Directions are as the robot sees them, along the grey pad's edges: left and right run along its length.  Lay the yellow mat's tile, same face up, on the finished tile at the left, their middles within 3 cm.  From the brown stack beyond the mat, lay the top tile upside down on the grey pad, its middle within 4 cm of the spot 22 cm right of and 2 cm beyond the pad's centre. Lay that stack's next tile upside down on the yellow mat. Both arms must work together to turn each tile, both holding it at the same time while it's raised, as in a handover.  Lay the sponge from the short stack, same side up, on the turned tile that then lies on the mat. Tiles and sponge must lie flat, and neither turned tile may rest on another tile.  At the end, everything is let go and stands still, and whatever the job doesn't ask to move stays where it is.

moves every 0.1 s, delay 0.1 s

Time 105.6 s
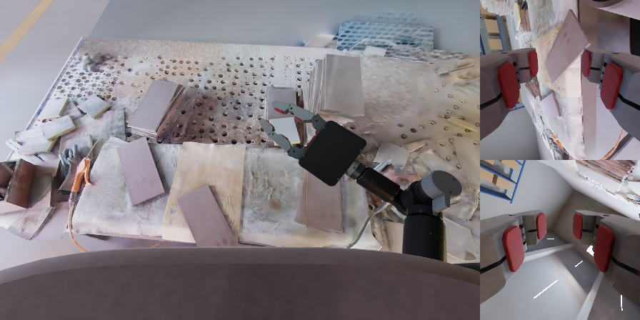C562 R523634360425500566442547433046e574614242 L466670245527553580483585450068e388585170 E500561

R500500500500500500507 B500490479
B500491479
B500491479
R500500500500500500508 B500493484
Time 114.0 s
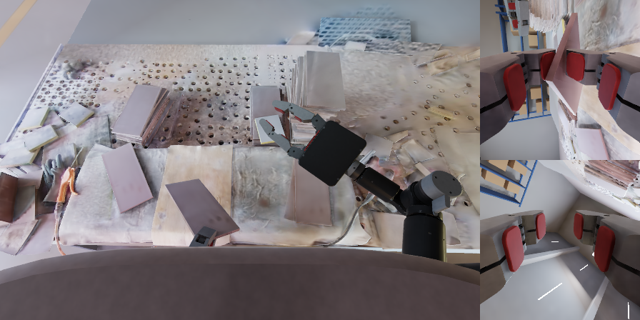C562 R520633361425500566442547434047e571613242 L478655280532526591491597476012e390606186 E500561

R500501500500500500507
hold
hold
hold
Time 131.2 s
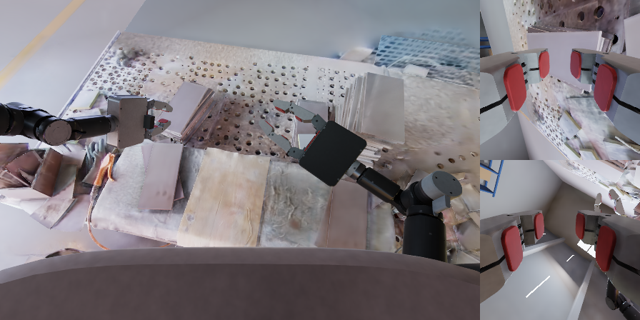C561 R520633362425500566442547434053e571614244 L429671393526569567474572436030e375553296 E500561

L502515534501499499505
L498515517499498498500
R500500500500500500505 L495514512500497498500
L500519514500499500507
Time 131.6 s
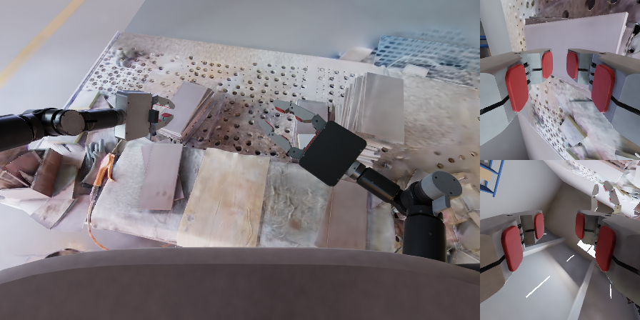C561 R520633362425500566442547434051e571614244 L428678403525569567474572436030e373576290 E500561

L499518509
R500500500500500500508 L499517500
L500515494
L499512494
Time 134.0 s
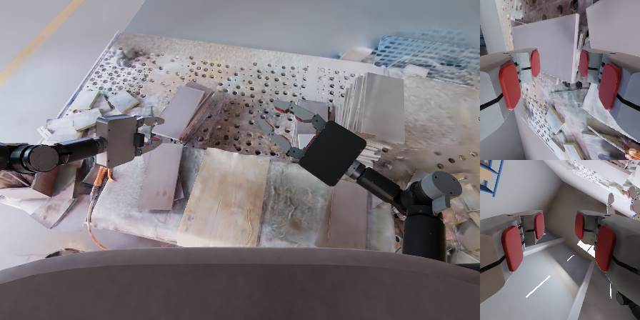C561 R520633362425500566442547434053e571614244 L420679380526570567476572435063e361560289 E500561

hold
R500500500500500500505
R500500500500500500505
hold
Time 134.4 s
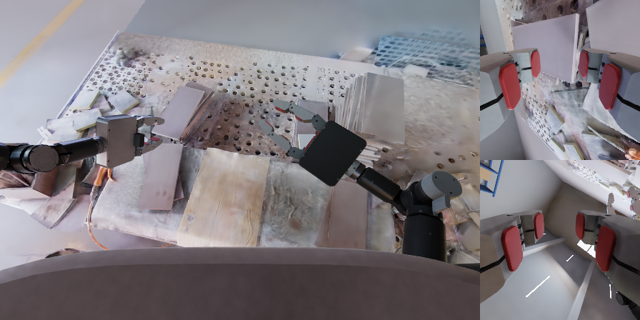C561 R520633362425500566442547434051e571614244 L420679380526570567476572435062e361560289 E500561

hold
R500500500500500500508
hold
hold
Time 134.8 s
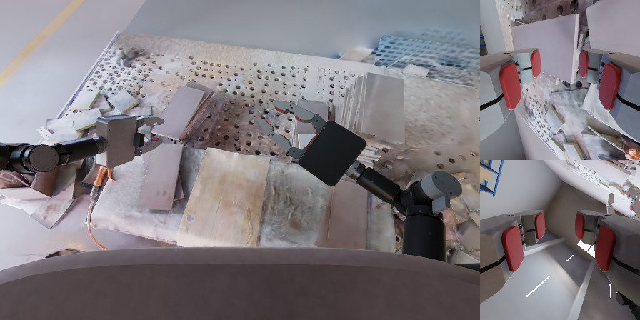C561 R520633362425500566442547434049e571614244 L420679380526570567476572435061e361560289 E500561

R500500500500500500506
hold
hold
hold
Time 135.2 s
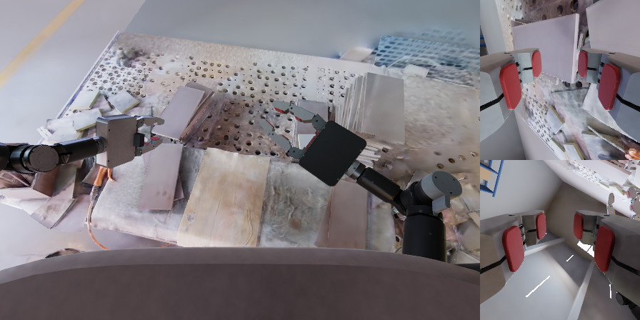C561 R520633362425500566442547434047e571614244 L420679380526570567476572435061e361560289 E500561

R500500500500500500509
hold
hold
hold
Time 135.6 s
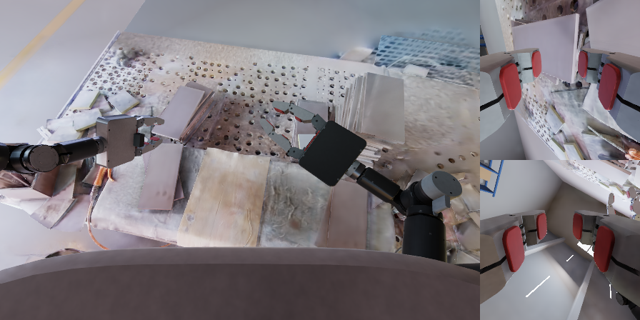C561 R520633362425500566442547434051e571614244 L420679380526570567476572435064e361560289 E500561

R500500500500500500505
hold
hold
R500500500500500500507
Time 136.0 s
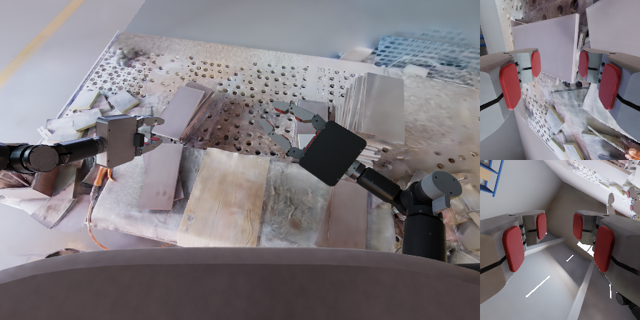C561 R520633362425500566442547434050e571614244 L420679380526570567476572435063e361560289 E500561

hold
hold
R500500500500500500505
R500500500500500500505
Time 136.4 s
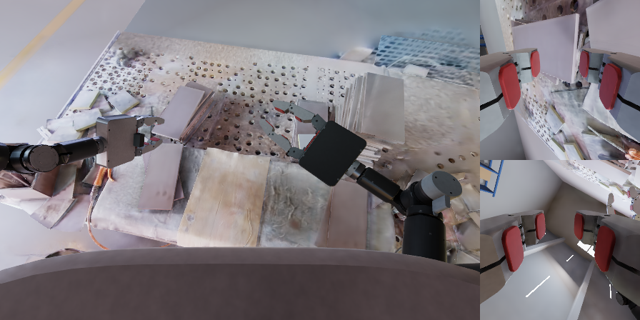C561 R520633362425500566442547434052e571614244 L420679380526570567476572435064e361560289 E500561

hold
hold
R500500500500500500507
hold
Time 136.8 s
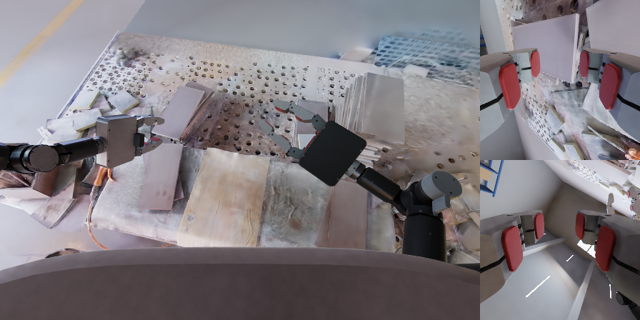C561 R520633362425500566442547434052e571614244 L420679380526570567476572435063e361560289 E500561

hold
R500500500500500500507
hold
hold
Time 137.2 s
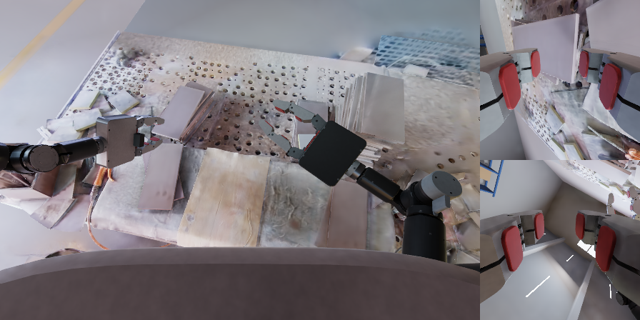C561 R520633362425500566442547434050e571614244 L420679380526570567476572435062e361560289 E500561

hold
R500500500500500500506 L496499502
L491499504500499501500
L488499505500498501500
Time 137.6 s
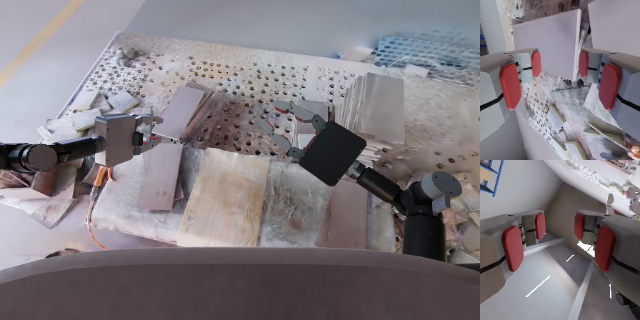C561 R520633362425500566442547434045e571614244 L417678382525569568476572435060e361560288 E500561

R500500500500500500507 L488499505500498500500
L492501505501498500489
L496503506501498500488
L500515504501499499500
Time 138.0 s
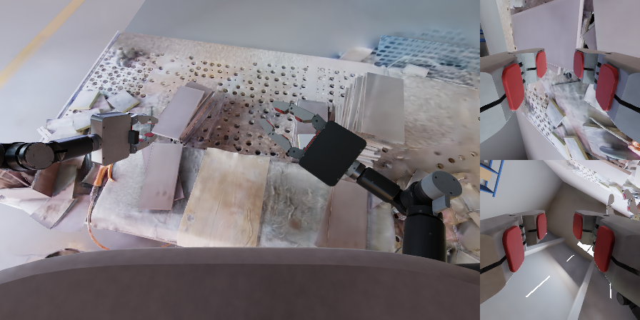C561 R520633362425500566442547434046e571614244 L413679383523569568477572435049e360561288 E500561

R500500500500500500506 L502525504502500499500
L502523507
L502522507501500500500
R500501500500500500508 L505515513
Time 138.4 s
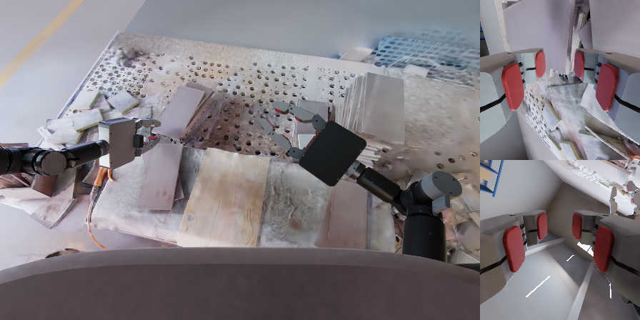C561 R520633362425500566442547434052e571614244 L414688387523567571478574437053e364571287 E500561

L505511517
L506509512
L504506509
R500500500500500500506 L502502504502501499465
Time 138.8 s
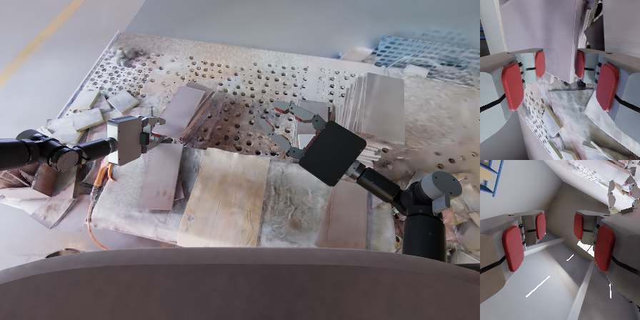C561 R520633362425500566442547434051e571614244 L416692392523567571479575437051e369576288 E500561

L501497500504501499463
L500495498506500498500
R500500500500500500507 L500496497507500497508
L498493498507499497500
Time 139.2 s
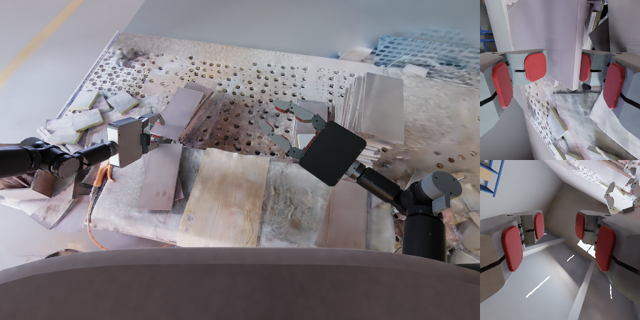C561 R520633362425500566442547434053e571614244 L417690392526561575479579443013e368579286 E500561

L499488500508500497506
L500481501506500498500
R500500500500500500507 L501475503504500499500
L503468507503500498500
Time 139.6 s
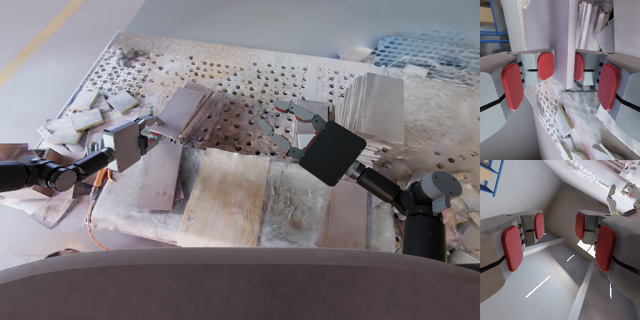C561 R520633362425500566442547434053e571614244 L417685392527553580481585451013e364581282 E500561

L502464510503499498500
L503464512
R500500500500500500507 L503465513
L505463517
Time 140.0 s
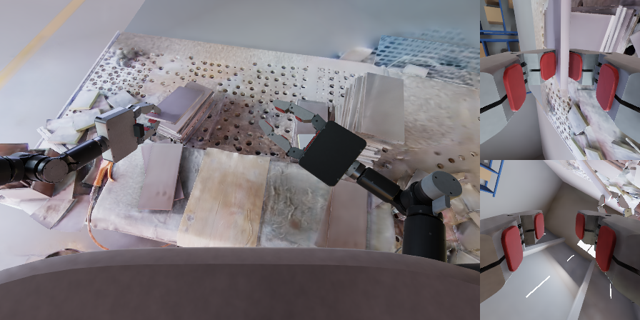C561 R520633362425500566442547434050e571614244 L419668397528550582482587453013e359575282 E500561

L506465519
R500500500500500500507 L505466518
L505466516
L504461513
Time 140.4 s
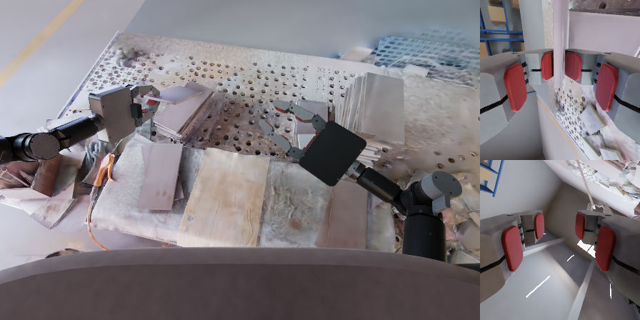C561 R520633362425500566442547434050e571614244 L421655404528549582484587453013e358567284 E500561

L503459510
R500500500500500500509 L501465508
L501474506
L501486503
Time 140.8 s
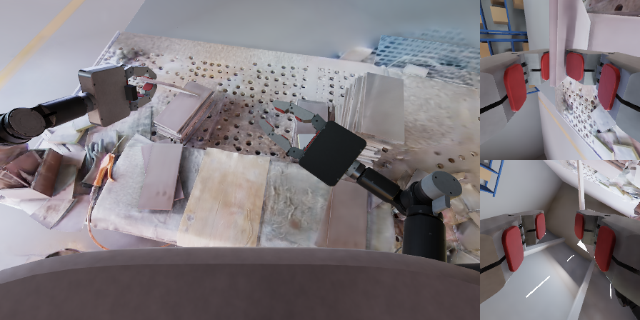C561 R520633362425500566442547434048e571614244 L422641407528550582483587453013e358557286 E500561

R500500500500500500507 L499497501
hold
hold
hold
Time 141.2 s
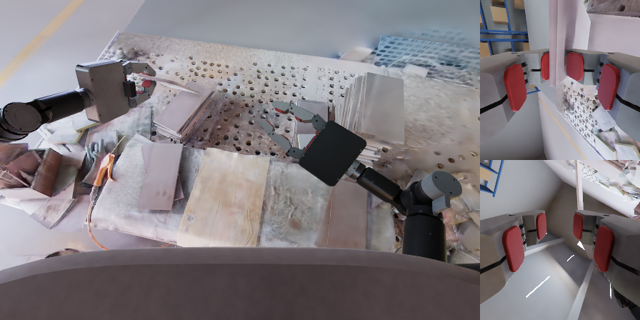C561 R520633362425500566442547434046e571614244 L422639407528550582483587453013e358555286 E500561

R500500500500500500507
hold
hold
R500500500500500500506
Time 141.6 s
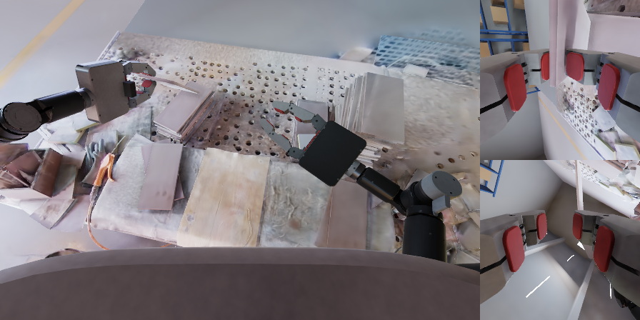C561 R520633362425500566442547434052e571614244 L422639407528550582483587453013e358555286 E500561

hold
hold
hold
R500500500500500500506
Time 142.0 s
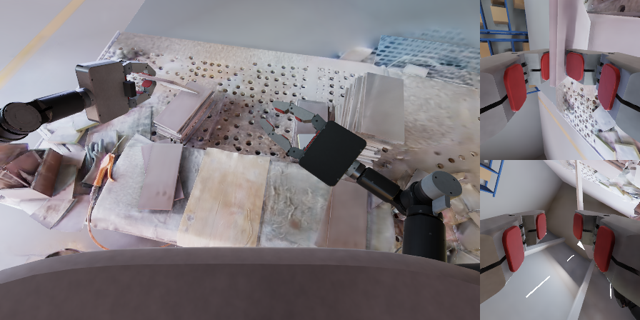C561 R520633362425500566442547434054e571614244 L422639407528550582483587453013e358555286 E500561

hold
hold
R500500500500500500507
hold
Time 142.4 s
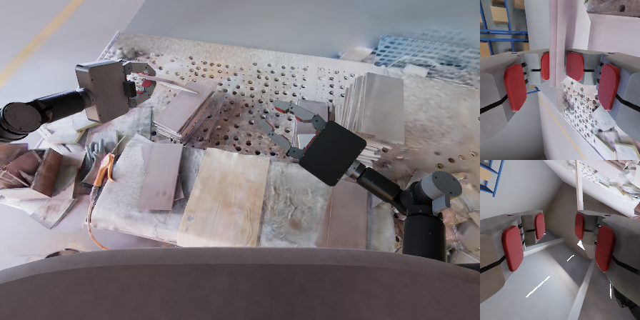C561 R520633362425500566442547434053e571614244 L422639407528550582483587453013e358555286 E500561

hold
hold
R500500500500500500506
hold
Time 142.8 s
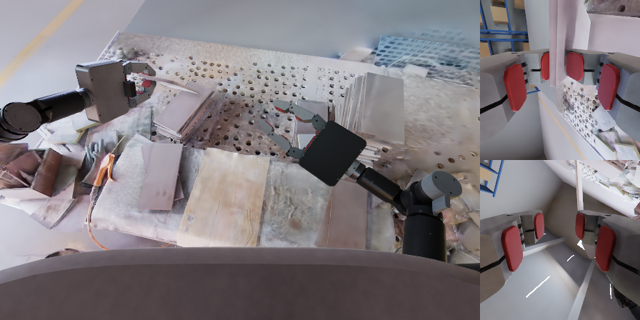C561 R520633362425500566442547434051e571614244 L422639407528550582483587453013e358555286 E500561

hold
R500500500500500500508
hold
hold
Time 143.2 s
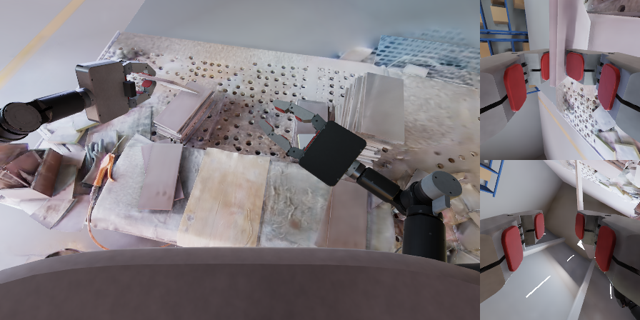C561 R520633362425500566442547434050e571614244 L422639407528550582483587453013e358555286 E500561

hold
R500500500500500500506
hold
hold
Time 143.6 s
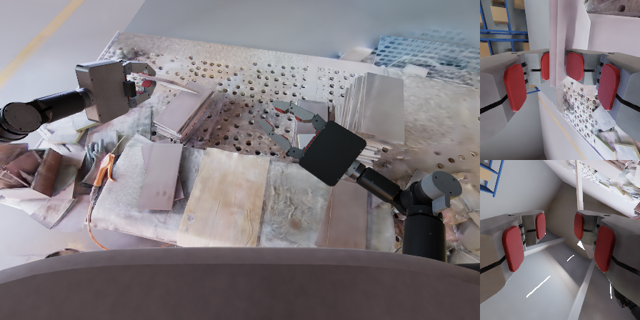C561 R520633362425500566442547434047e571614244 L422639407528550582483587453013e358555286 E500561

R500500500500500500508
hold
hold
R500501500500500500506
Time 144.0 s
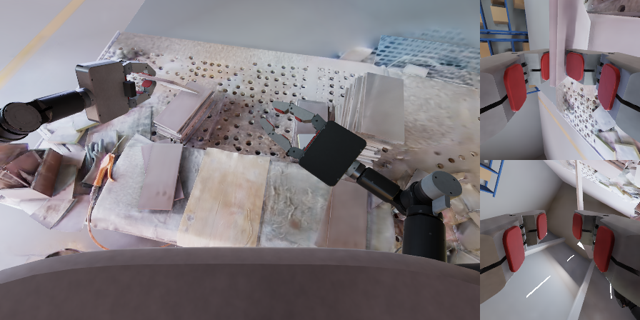C561 R520633362425500566441547434047e571614244 L422639407528550582483587453013e358555286 E500561

R500500500500500500505
hold
hold
R500501500500500500507
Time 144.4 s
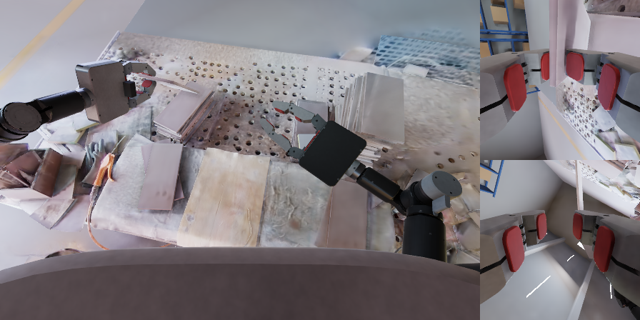C561 R520633362425500566441547434049e571614244 L422639407528550582483587453013e358555286 E500561

hold
hold
hold
R500500500500500500506
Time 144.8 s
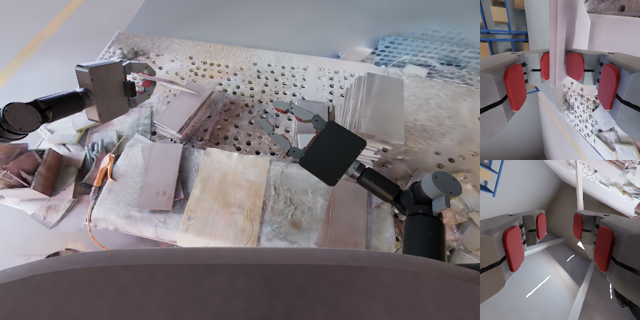C561 R520633362425500566441547434050e571614244 L422639407528550582483587453013e358555286 E500561

hold
hold
R500500500500500500508
hold
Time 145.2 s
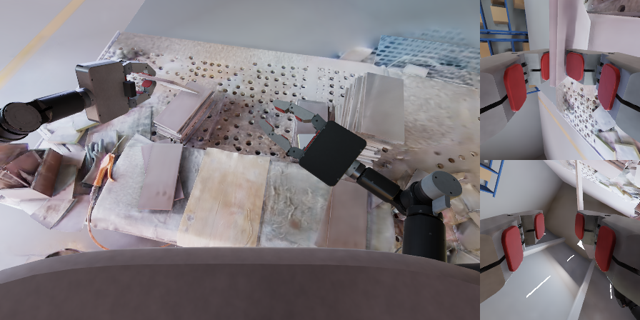C561 R520633362425500566441547434053e571614244 L422639407528550582483587453013e358555286 E500561

hold
hold
R500500500500500500506
hold
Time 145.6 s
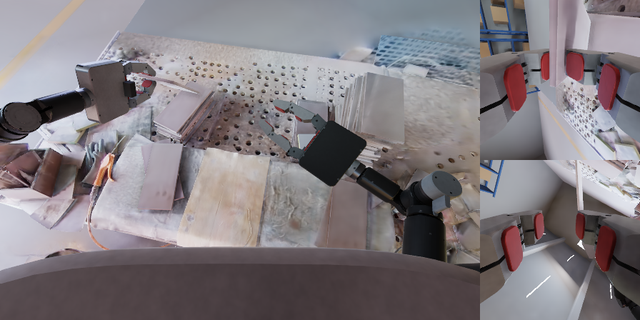C561 R520633362425500566441547434050e571614244 L422639407528550582483587453013e358555286 E500561

hold
R500500500500500500508
hold
hold
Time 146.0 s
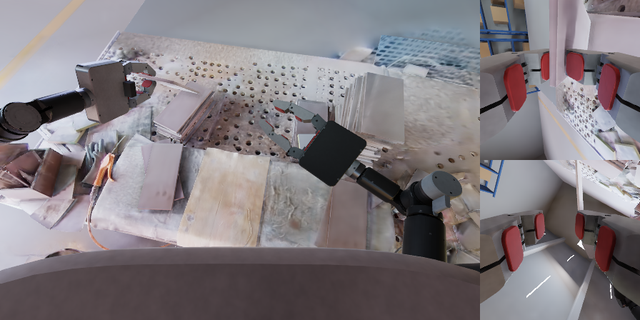C561 R520633362425500566441547434049e571614244 L422639407528550582483587453013e358555286 E500561

R500500500500500500505
R500500500500500500506
hold
hold
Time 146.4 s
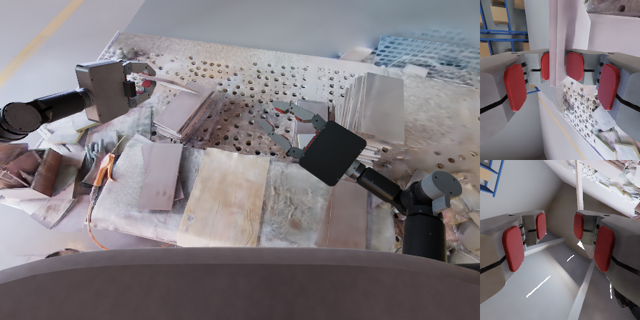C561 R520633362425500566441547434046e571614244 L422639407528550582483587453013e358555286 E500561

R499500500500500500508
hold
hold
R500500500500500500506
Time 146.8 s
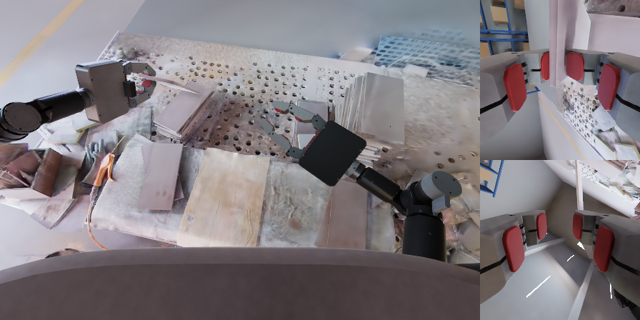C561 R520633362425500566441547434051e571614244 L422639407528550582483587453013e358555286 E500561

hold
hold
hold
R500500500500500500508
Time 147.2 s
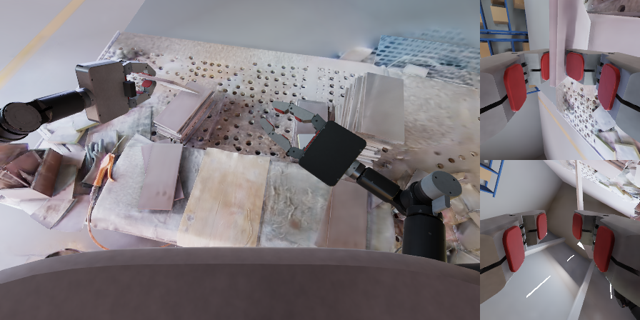C561 R520633362425500566441547434054e571614244 L422639407528550582483587453013e358555286 E500561

hold
hold
R500500500500500500505
R500500500500500500505
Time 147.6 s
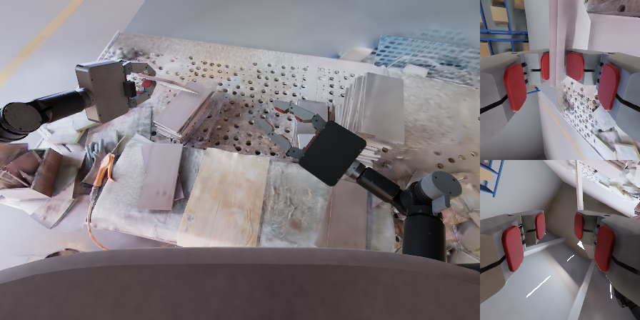C561 R520633362425500566441547434052e571614244 L422639407528550582483587453013e358555286 E500561

hold
hold
R500501500500500500508
hold
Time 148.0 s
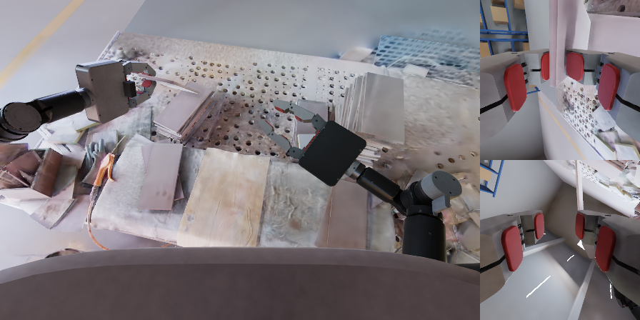C561 R520633362425500566441547434053e571614244 L422639407528550582483587453013e358555286 E500561

hold
R500500500500500500505
R500500500500500500505
hold
